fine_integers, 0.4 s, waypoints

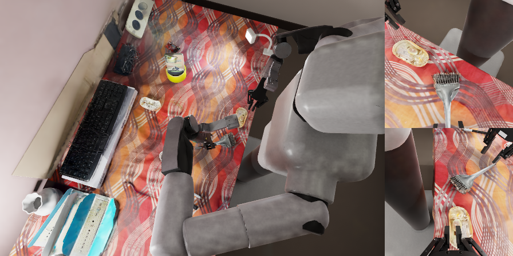R 125 -168 82, 12 75 -66, 99 -8 8, 9. L 242 22 79, -35 -21 -91, -53 85 1, 33. Camera 239 279 1025, 10 -28 -95, -95 -32 0
12457,-16783,8193,-17894,-17084,-8944,895,24170,2201,7935,7568,-26198,1548,3257

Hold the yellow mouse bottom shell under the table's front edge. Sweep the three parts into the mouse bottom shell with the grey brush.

done
